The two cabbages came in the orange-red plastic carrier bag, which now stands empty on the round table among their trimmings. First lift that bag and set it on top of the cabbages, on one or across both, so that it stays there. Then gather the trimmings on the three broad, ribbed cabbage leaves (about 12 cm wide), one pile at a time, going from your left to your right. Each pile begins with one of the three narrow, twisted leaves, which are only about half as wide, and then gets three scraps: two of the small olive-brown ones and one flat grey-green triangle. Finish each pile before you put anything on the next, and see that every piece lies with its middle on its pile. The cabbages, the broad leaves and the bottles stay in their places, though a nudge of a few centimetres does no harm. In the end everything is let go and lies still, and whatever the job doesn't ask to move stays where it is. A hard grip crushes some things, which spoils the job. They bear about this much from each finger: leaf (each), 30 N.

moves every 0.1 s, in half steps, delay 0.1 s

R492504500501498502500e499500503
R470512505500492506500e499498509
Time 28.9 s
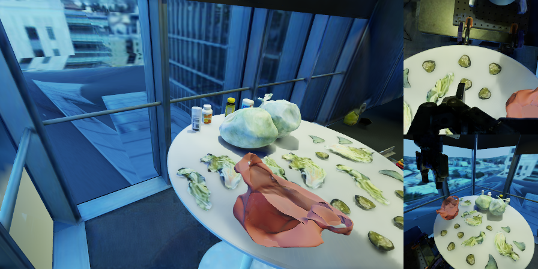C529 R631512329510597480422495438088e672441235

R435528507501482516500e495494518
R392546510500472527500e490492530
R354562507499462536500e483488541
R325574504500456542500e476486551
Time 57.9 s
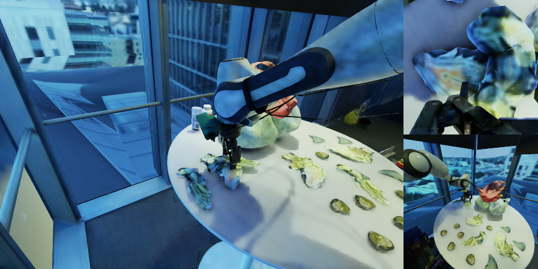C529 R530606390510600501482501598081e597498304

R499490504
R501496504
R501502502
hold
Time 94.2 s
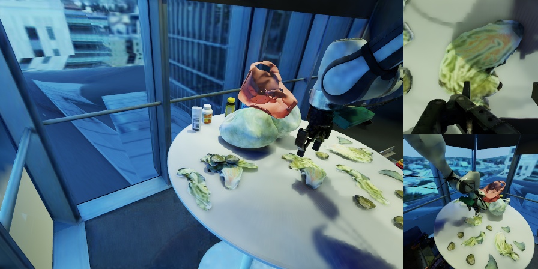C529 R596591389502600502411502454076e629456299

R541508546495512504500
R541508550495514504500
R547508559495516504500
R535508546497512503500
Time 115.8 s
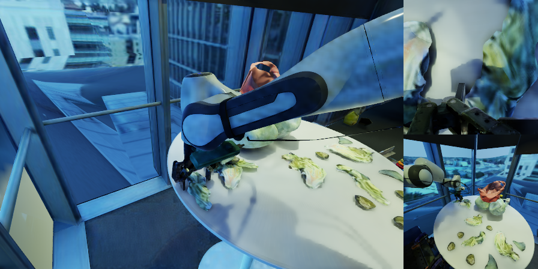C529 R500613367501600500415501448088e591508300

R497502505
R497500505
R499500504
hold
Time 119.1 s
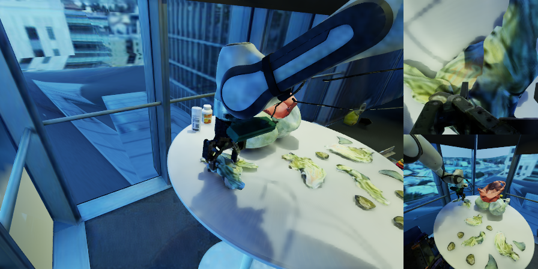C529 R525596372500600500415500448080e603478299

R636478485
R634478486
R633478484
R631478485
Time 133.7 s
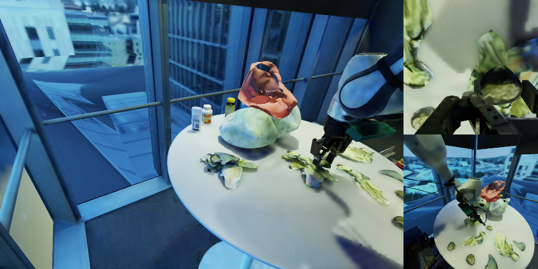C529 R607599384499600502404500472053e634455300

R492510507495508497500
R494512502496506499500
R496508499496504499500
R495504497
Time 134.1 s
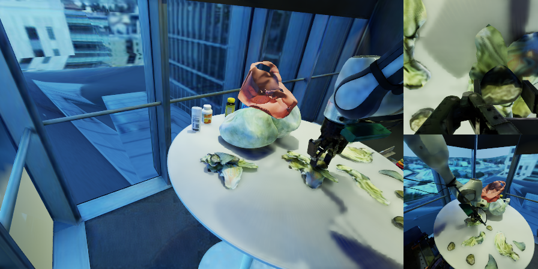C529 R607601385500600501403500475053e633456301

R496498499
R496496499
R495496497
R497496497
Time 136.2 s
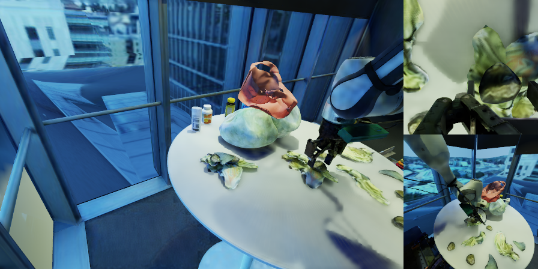C529 R606601385500600500403500476066e631457301

R497480499
R512478479500500500509
R527476458500500500509
R544478432500504500507
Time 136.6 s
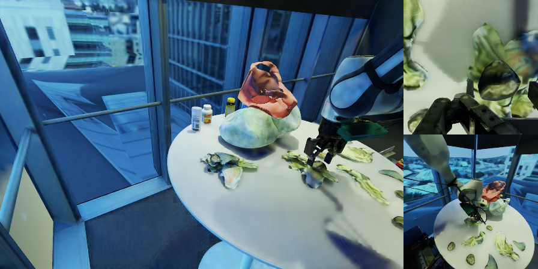C529 R606600385500600499403500476076e631456300

R556480411500508500500
R557480407503510501500
R558480405504516501500
R557482401507522502500
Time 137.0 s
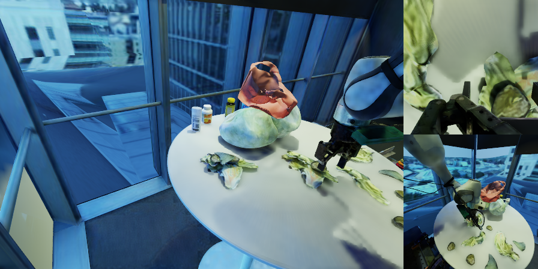C529 R614600375501600497402500479076e634452296

R551482407507526502500
R550482403507530502500
R552482402507532502500
R549482407507530502500
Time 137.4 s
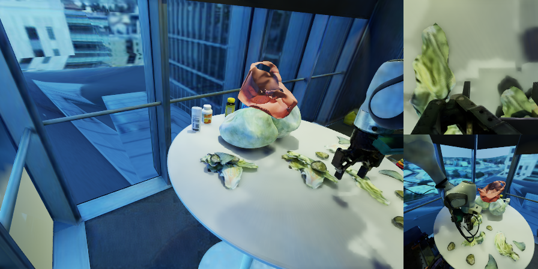C529 R622600364501600497400501492076e639448290

R550484405507530502500
R550484405505530503500
R547484408507528502500
R549486407507528502500
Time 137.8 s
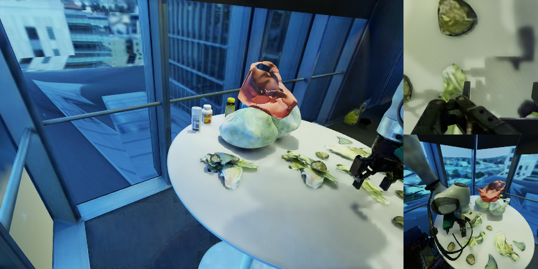C529 R630600353501600497400501506076e643444285

R549490407507530502500
R542492414507526502500
R535500422507526502500
R526504434507526502500
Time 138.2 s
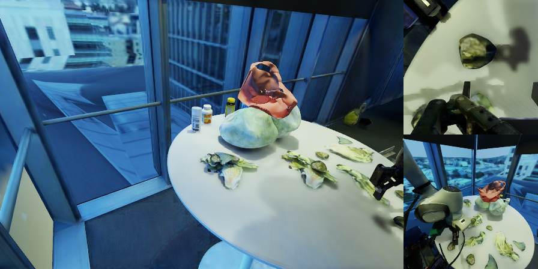C529 R638601342501600497402502520076e647442280

R520508444507524502500
R516506455507520502500
R508508466507518502500
R505510475507516502500
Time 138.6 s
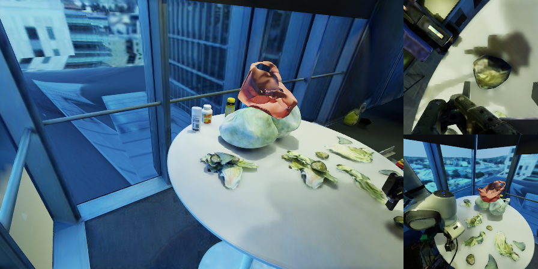C529 R641603336501600497404502529076e648441279

R502512480505514503500
R501516483504510501500
R504518484504506501500
R507518487
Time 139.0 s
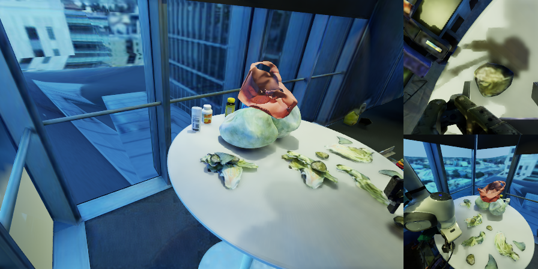C529 R640605334500600498407501536076e647442280

R510518491
R509512495
R510508497
R508502500506498498500
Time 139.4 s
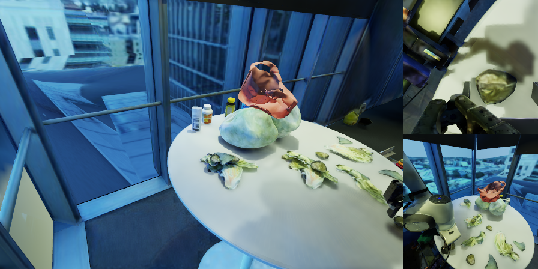C529 R641607333500600497407501537076e645443282

R506500500506498498500
R504498501506498500500
R504498501
R506500498
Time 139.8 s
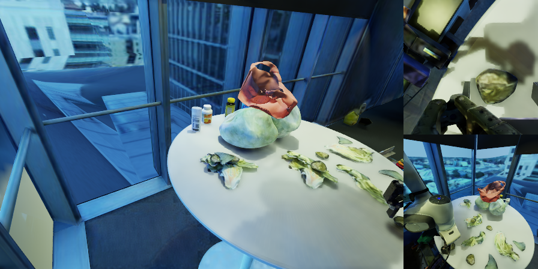C529 R641607334500600499407500537076e645443283

R506500494
R506500494
R503500495
hold
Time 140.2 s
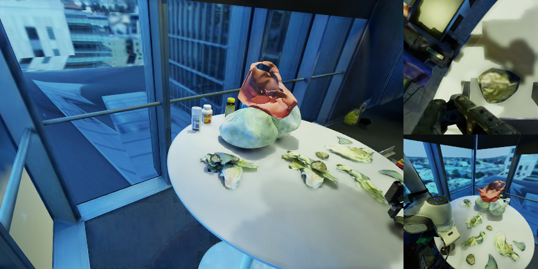C529 R642607333500600500407500536076e645443283

hold
hold
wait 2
R496504501
R494510500
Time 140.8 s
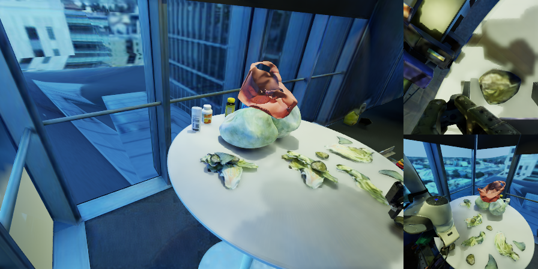C529 R642607333500600500407500536076e645443283

R496516501
R498522501
R503524501
R503522503
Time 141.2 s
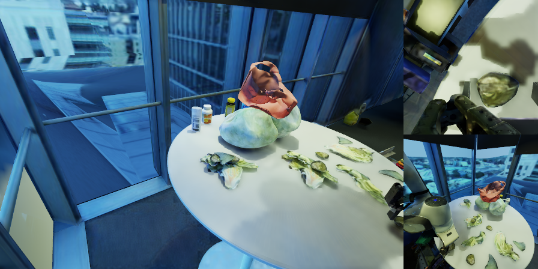C529 R641608332499600501407499536076e645444284

R502518508
R499514511
R497512511
R497510511
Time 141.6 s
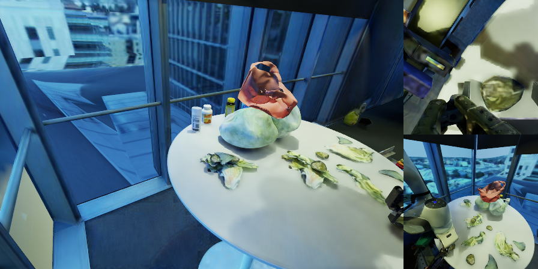C529 R641610332500600500407499536076e644444286

R497508509497500499478
R499506509497500499478
R498504507497500499481
R499502503497500499492
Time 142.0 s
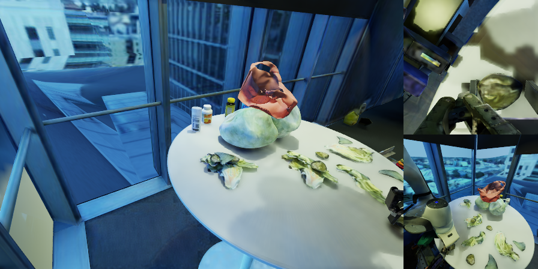C529 R641610334500600501407500536053e644445287

R499490498
R499478496
R494450500498496501500
R485422500498492501500
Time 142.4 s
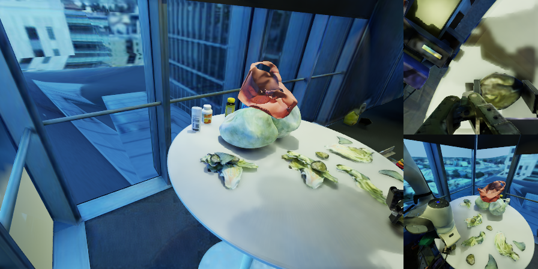C529 R643610335502600501406501534054e645444285

R461398523499484503500
R440382537497480505500
R429402549498480507500
R430430559497482505500
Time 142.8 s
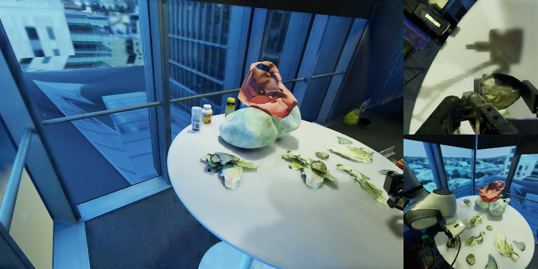C529 R638597343501600501403501524054e649441278

R436460564496482501500
R456484541496484499500
R457498545493484498500
R455506551493482498500
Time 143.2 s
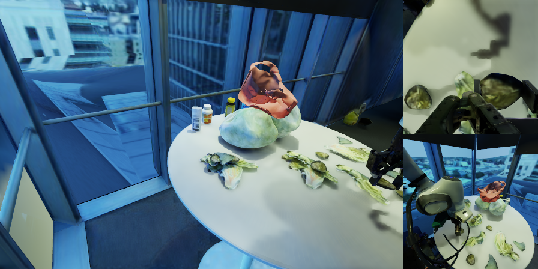C529 R630591352499600503401499516054e649440276

R446506563493480498500
R455506550493484498500
R451506553495484497500
R451506557495482497500
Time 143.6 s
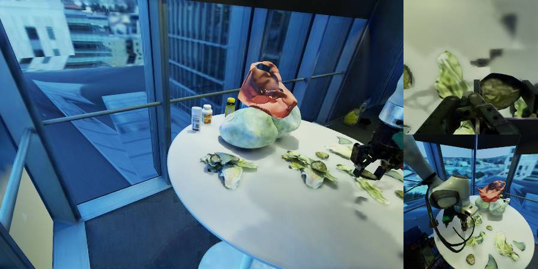C529 R624591362499600502400499508054e643443282

R443504568495480497500
R455504551493484498500
R454504556493484498500
R456504560493484498500
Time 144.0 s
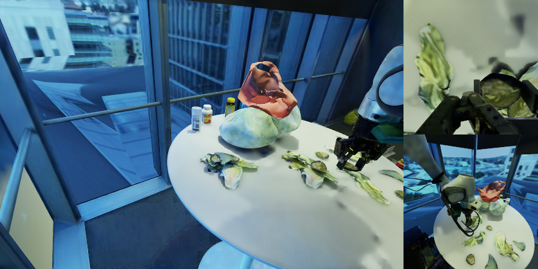C529 R617592371500600502400500499054e638446287

R448502570494482500500
R460502554494486500500
R458506559496484499500
R458508559496480499500
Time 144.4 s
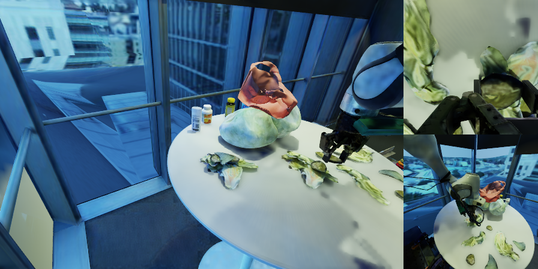C529 R611592380500600502400500490054e633451292

R456508560494480500500
R459514557494480500500
R463518551494480500500
R469520541496482499500
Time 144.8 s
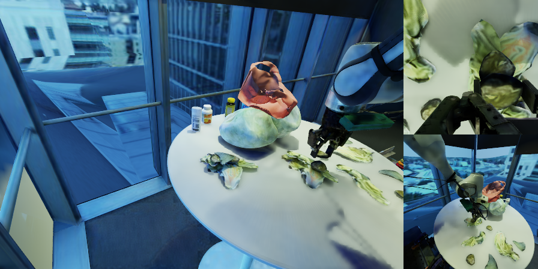C529 R605593389500600502402500480054e630455298

R474516531496486499500
R479516521496488499500
R486514515494490500500
R488514510494492500500
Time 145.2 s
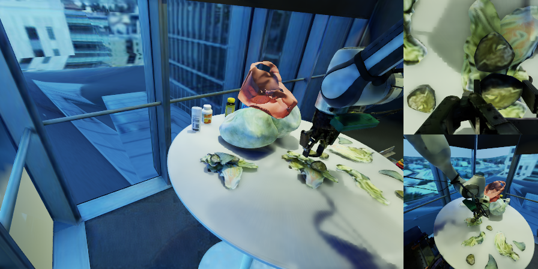C529 R602597393501600502404501473054e627459302

R490512507494494502500
R491510505496494501500
R492510502
R492510502
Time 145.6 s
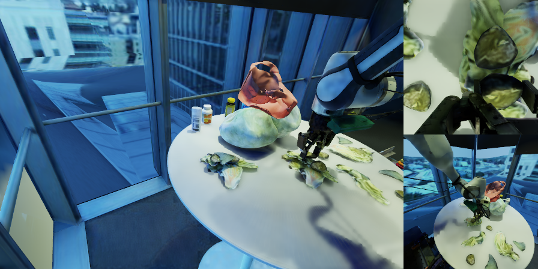C529 R602599394501600501405501470054e626461304

R492506500
R494502500
R494498502
R494496502
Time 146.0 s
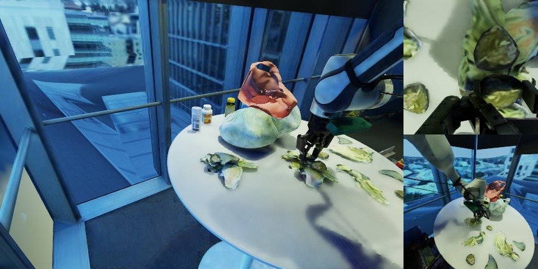C529 R602601394501600501405501469054e626462305

R494494502
R494494500
R496494499
R497496499
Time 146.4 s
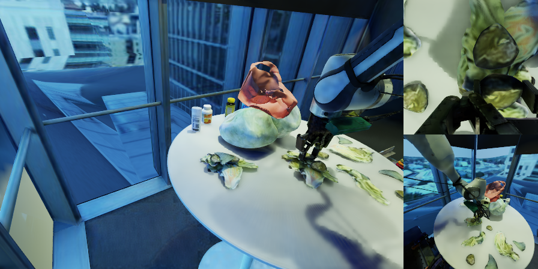C529 R601601395500600501405500469054e626463305

R499496496
R501498496
R501498496
R501498496
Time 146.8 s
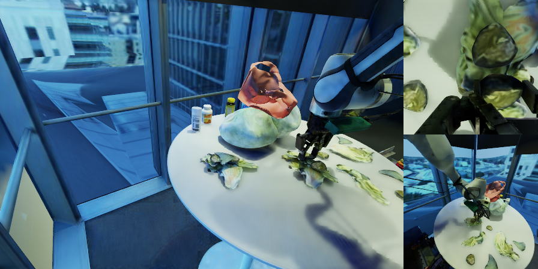C529 R601601394500600500405500469054e626463305

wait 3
R498500501
R499504503
R499506503
R499508503
R499508504500500500513
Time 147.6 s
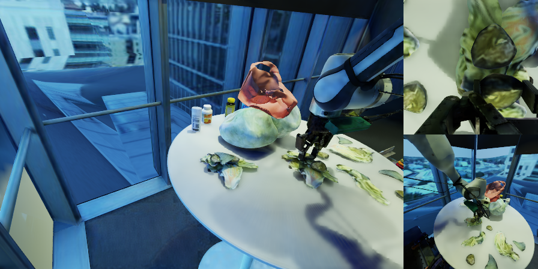C529 R601601394500600500405500469054e626463305

R501508504500500500513
R501506504500500500510
R501504504
R499496504
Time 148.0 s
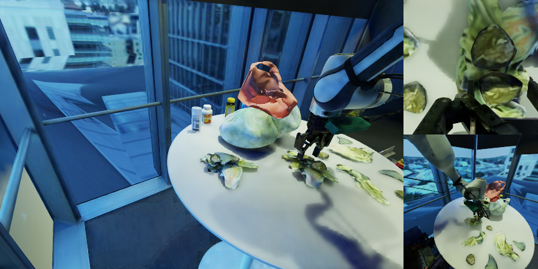C529 R601601394500600500405500470067e626463305

R499486503
R518474499499500498509
R537464493499500498509
R568464490499498498507
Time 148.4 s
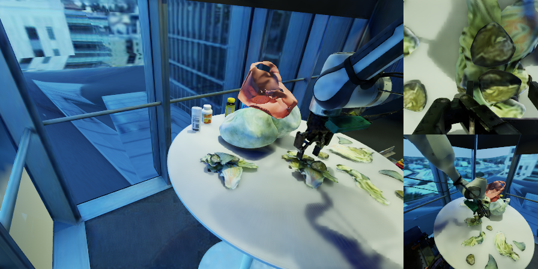C529 R601599395499600499405499470076e628462305

R593468484501496497500
R604476478501494497500
R609484473501490497500
R608488471501486497500
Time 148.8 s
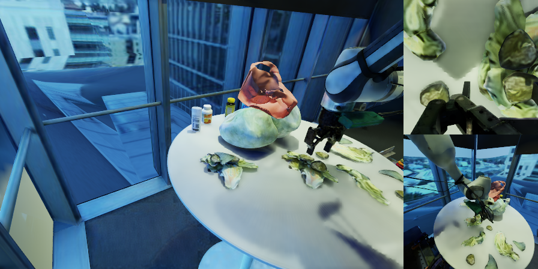C529 R613596395499600498405499468076e632459304

R601490473503484497500
R602490477505484496500
R604492478505482496500
R600492479507482496500
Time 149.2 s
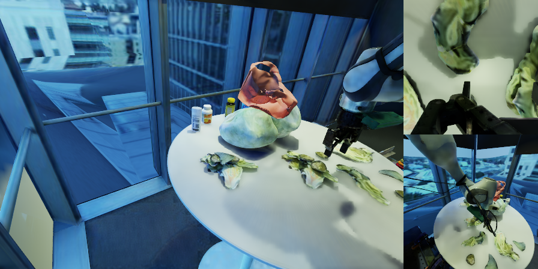C529 R627596393499600497408498462076e638456304

R602492479507482496500
R604490478507482496500
R600490479505484496500
R602490479505484496500
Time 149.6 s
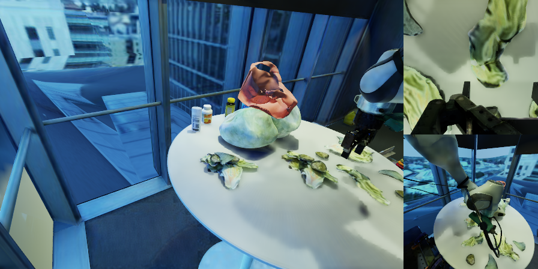C529 R641596391498600497411497455076e643455303

R603490481505482496500
R599492480507482496500
R600492479507482496500
R602492479506482494500
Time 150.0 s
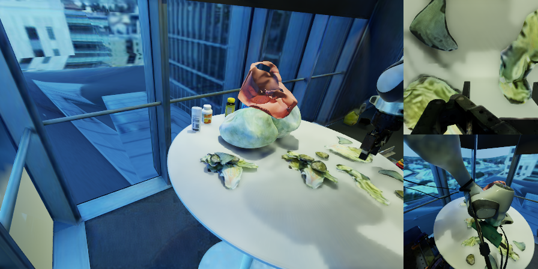C529 R655596390498600498414497449076e648453303

R598492478505482494500
R599500480505482494500
R595508481505482494500
R585512482505482494500
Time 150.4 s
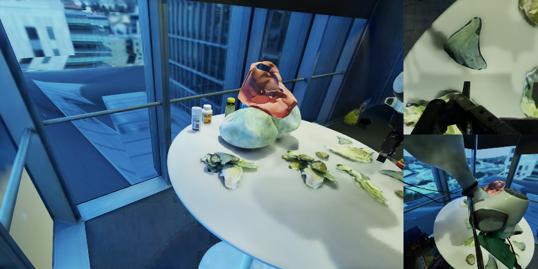C529 R669596389498600498418497442076e653453304

R571526485505482494500
R555536487505484494500
R541542491505484494500
R528540496505488494500
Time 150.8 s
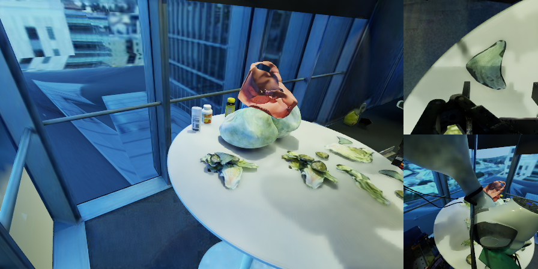C529 R678599387498600498423497437076e656454305

R518536497505490496500
R511532501505492496500
R507528502505492496500
R507526502505494496500
